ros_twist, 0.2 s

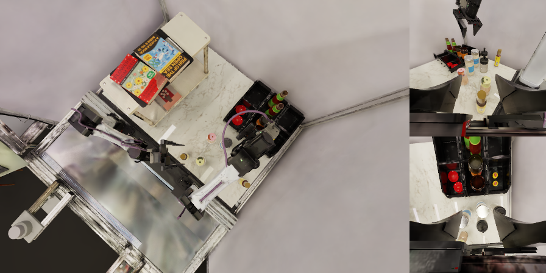R 399 -358 258, 64 -6 -76, -8 -100 0, 83. L 134 -144 222, 64 -75 17, -76 -65 -1, 86. Camera 200 -243 1024, 9 9 -99, 64 -77 -1

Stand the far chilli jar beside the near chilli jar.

finished: true
